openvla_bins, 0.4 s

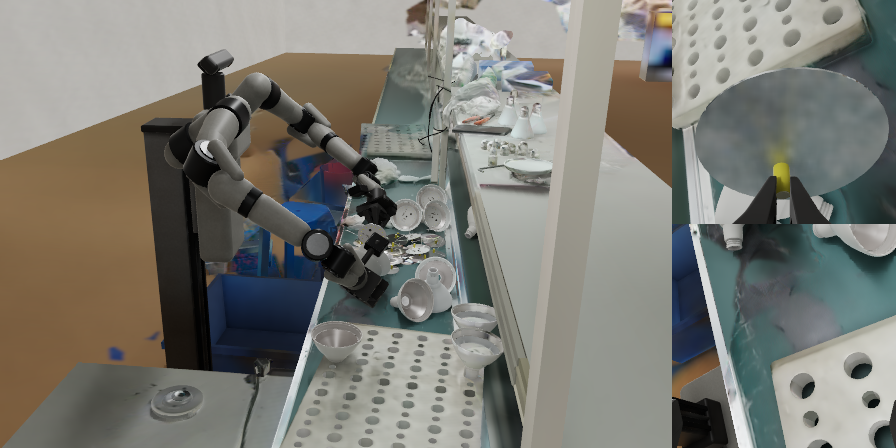R 52 138 1583, 13 24 96, 82 52 -24, 89. L 112 23 1883, -3 81 -59, -79 34 51, 5. Camera 879, 0 -94 -34

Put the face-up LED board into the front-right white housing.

128 105 148 158 136 121 255 118 135 86 90 131 132 0
